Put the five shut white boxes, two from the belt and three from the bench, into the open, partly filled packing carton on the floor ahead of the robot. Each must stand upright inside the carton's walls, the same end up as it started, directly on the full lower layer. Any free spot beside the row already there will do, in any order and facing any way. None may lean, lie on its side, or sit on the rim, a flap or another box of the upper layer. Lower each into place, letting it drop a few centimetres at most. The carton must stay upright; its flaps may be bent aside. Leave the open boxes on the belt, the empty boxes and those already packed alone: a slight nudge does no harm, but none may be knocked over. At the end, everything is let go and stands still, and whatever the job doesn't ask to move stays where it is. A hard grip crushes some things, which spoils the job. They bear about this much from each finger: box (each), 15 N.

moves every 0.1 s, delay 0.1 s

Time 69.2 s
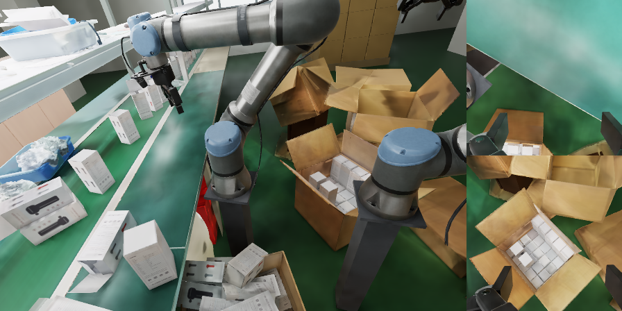C536 R640540456513587548596502472087 L433589452509599505447500585088

L466504473500487501500
L461505464500485500500
L457505455499482501500
L456506445499479501500
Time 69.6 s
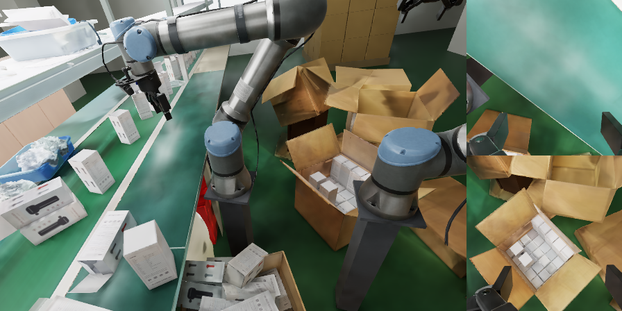C536 R640540456513587548596502472087 L420591441507600506434500575088

L458506435499477502500
L462507426499476501500
L468508418498476501500
L476509411498475501500
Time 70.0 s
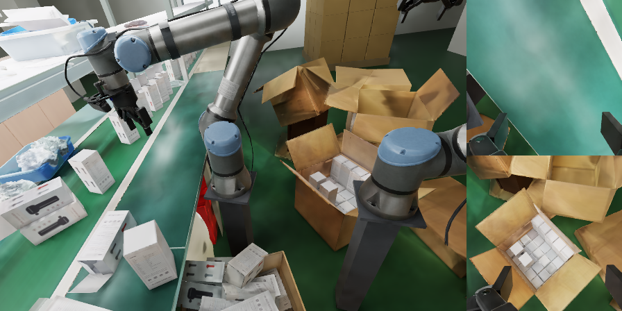C536 R640540456513587548596502472087 L406593417503600506415499553088

L486508405498474501500
L497509403498473501500
L509510404498474500500
L518509406498475500500
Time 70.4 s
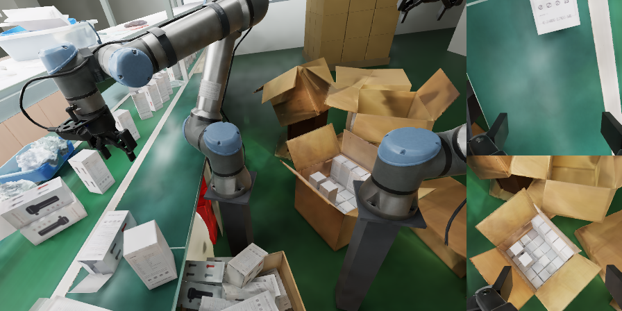C536 R640540456513587548596502472087 L402596383500600504402499522088

L528510411499476500500
L535509417499476500500
L541508424498478500500
L543509434499480499500
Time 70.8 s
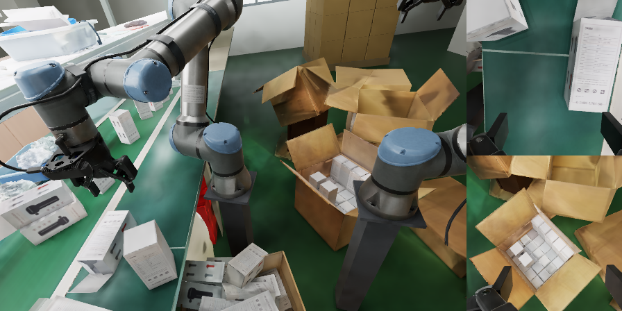C536 R640540456513587548596502472087 L412599351499600502400500491088

L543507444499483499500
L540507455499485500500
L535504465499488500500
L527504475499491500500
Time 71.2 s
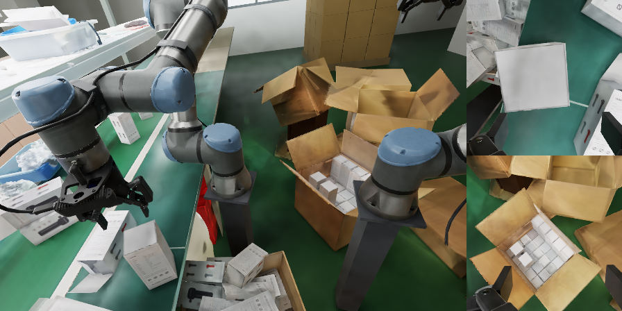C536 R640540456513587548596502472087 L427602331500600501405500470087

L517503486500494500500
L507501493
L502501499
hold
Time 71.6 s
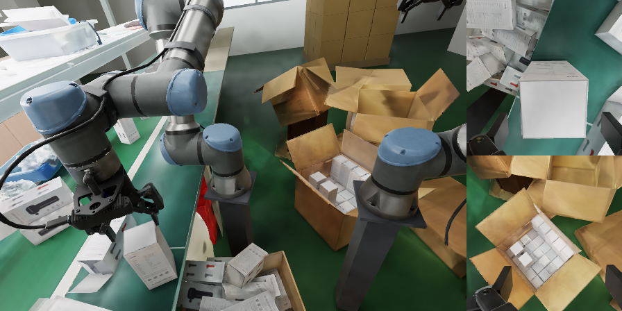C536 R640540456513587548596502472087 L433603326500600500407500463087

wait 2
L499506500
L499512500
L499513500
L500513500
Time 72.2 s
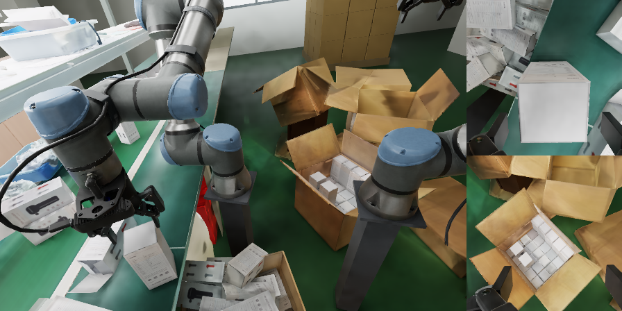C536 R640540456513587548596502472087 L433605326500600500407500463087

L500513500
L500515500
L500513500
L500512500
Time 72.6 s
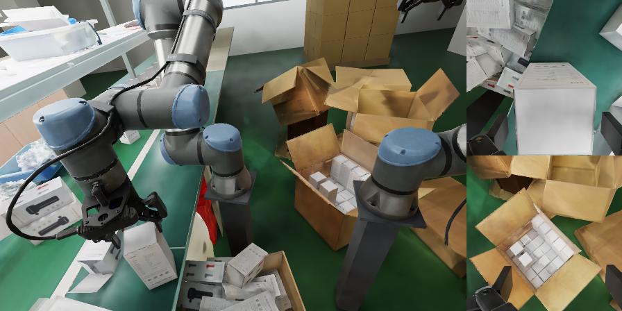C536 R640540456513587548596502472087 L433610326500600500407500463087

L500511500
L500508500
L500505500500501499493
L500503500500501499493
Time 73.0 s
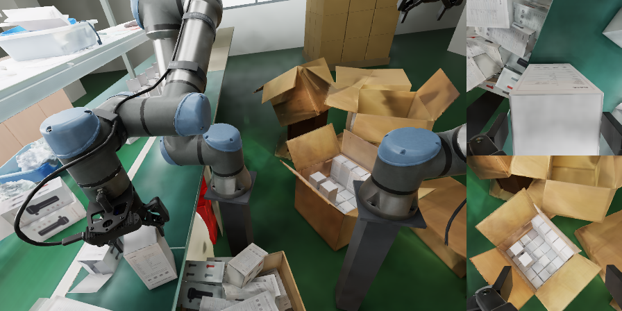C536 R640540456513587548596502472087 L433613326500600500407500463087

L500505500500500499493
L500506500
L499507500
L499507500
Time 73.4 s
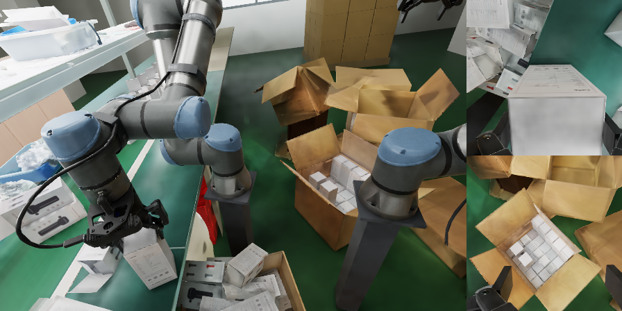C536 R640540456513587548596502472087 L433615326501600500407500463080

L500506500
L500506500
L500504500
L500502500500500500493
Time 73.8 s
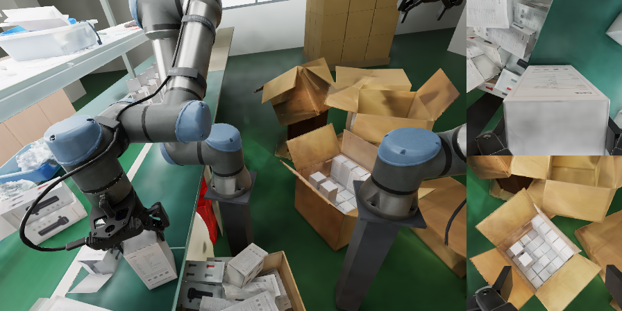C536 R640540456513587548596502472087 L433617326501600500407501463080

L500500501500500500493
L500500501500500500494
hold
hold
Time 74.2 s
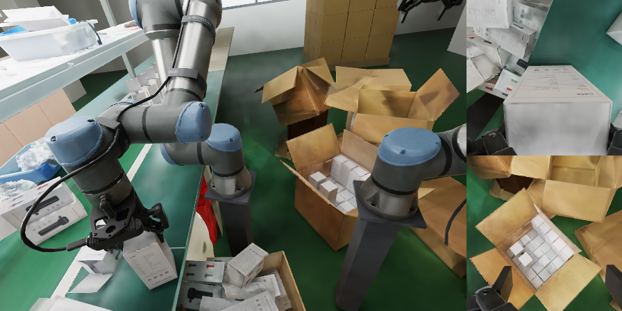C536 R640540456513587548596502472087 L433617326501600500407500463074

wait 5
L500495500
L500489500
L500487499
L500491498
L500497498
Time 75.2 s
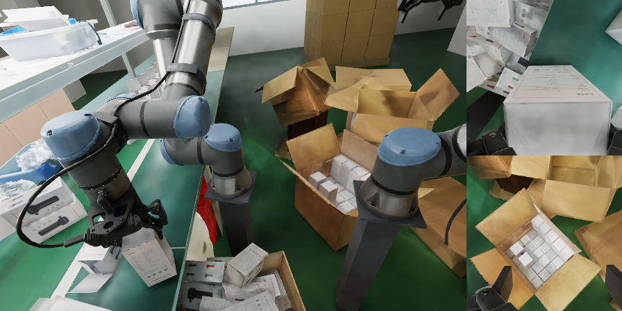C536 R640540456513587548596502472087 L433614326501600501407501463074

L500498498
L500498498
L500498498
L500499498
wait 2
L500498500507500503500
L500496500514500506500
L499496501519500508500
